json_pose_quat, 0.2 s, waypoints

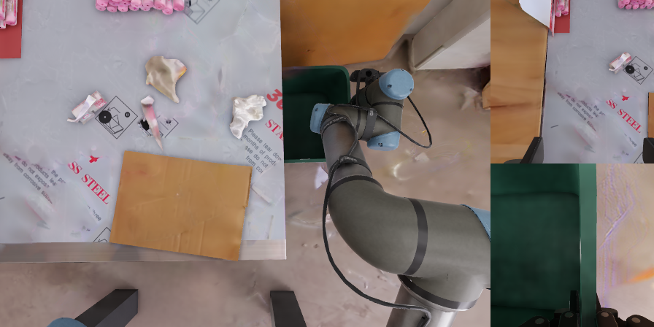R 688 -507 217, 0 12 -99, 2 -99 -12, 11. L 377 377 875, 47 1 -88, 2 -100 0, 88. Camera 448 -206 1320, 7 3 -100, 0 -100 -3
{"right": {"position": [0.688, -0.507, 0.217], "rotation": [0.062, -0.998, -0.010, 0.001], "gripper": 0.011}, "left": {"position": [0.377, 0.377, 0.875], "rotation": [0.002, -0.970, -0.011, -0.243], "gripper": 0.088}}

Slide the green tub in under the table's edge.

{"right": {"rotation": [0.062, -0.998, -0.010, 0.002], "gripper": 0.051}}
